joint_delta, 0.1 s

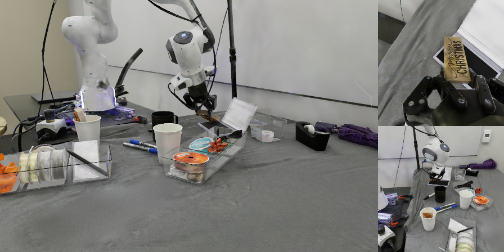R joints 21 22 9 -137 57 150 43, 390 299 69, -18 45 -87, 92 38 1, 52. Camera 1236 -448 353, -75 59 -29, 62 79 0

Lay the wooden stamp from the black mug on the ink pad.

R494546507524526512467478
